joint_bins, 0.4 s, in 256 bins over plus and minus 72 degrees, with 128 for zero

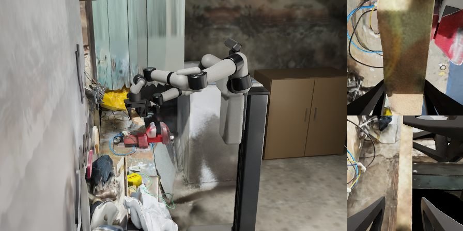R joints -24 47 -39 -109 -46 -16 6, 519 -22 177, 60 80 -1, 1 0 100, 44. L joints -75 28 -62 -91 -7 64 -85, 508 90 186, 0 0 -100, -98 -21 0, 44. Camera 500 1795 814, -10 -93 -34, -99 11 0

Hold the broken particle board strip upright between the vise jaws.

130 125 132 128 127 127 124 118 128 128 128 128 128 128 128 0
